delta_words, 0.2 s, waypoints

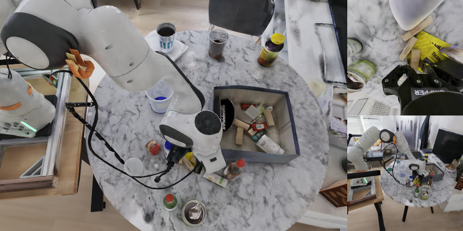R 113 861 231, 6 100 -4, 39 1 92, 36. Camera 880, 0 89 45, 100 0 0

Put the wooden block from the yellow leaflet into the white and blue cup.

R right 1 tipaway 0 close 1
